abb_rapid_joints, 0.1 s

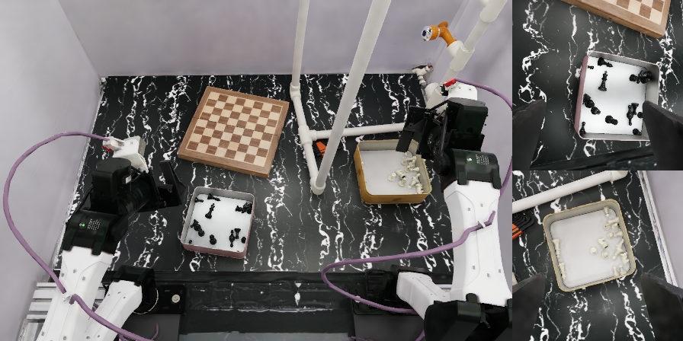R joints -7 60 66 -43 5 3, 294 -356 276, 78 -20 -59, -23 -97 3, 92. L joints -8 37 46 -46 6 -18, 207 244 209, 78 -22 -59, -3 -95 31, 92. Camera -188 22 969, 51 1 -86, 1 -100 -1
T_ROB_R: MoveAbsJ [-7.3,59.5,66.2,-43.4,4.8,3.1], vmax, fine, tool0;
T_ROB_R: g_MoveTo 91.6;
T_ROB_L: MoveAbsJ [-8.4,36.7,45.8,-45.7,5.5,-18.2], vmax, fine, tool0;
T_ROB_L: g_MoveTo 92.0;

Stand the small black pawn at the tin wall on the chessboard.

T_ROB_L: MoveAbsJ [-11.4,35.6,42.9,-42.5,11.0,-7.9], vmax, fine, tool0;
